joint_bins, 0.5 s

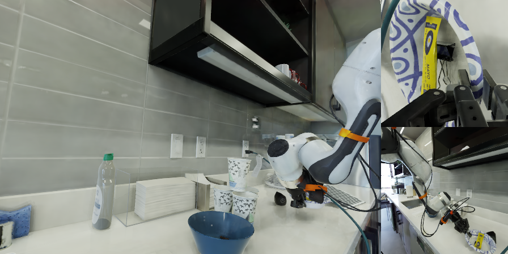R joints -25 13 6 -131 -81 131 46, 484 -316 66, 1 -78 -62, 0 62 -78, 13. Camera 221 560 277, 75 -66 9, -67 -74 6

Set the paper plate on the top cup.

129 122 133 129 136 125 119 37
